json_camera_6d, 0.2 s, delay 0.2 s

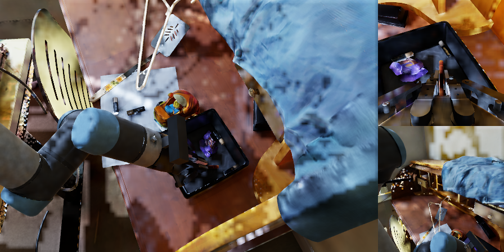R 26 90 703, 66 29 69, 8 89 -46, 7. Camera 704, 0 -46 -89
{"arm": {"position": [0.026, 0.090, 0.703], "rotation": [0.744, -0.361, -0.563, 0.083, 0.885, -0.458], "gripper": 0.007}}

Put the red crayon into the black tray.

{"arm": {"position": [0.027, 0.090, 0.702], "rotation": [0.746, -0.361, -0.560, 0.084, 0.885, -0.458], "gripper": 0.021}}
